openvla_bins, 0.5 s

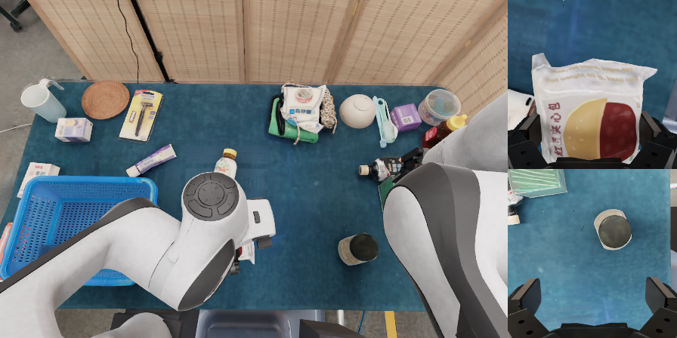R 262 64 518, 1 36 93, -11 93 -36, 85. L -52 170 656, 0 42 91, 19 89 -41, 75. Camera 830, 0 -37 -93

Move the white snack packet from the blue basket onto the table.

128 128 128 128 128 128 255 134 152 177 128 128 128 224
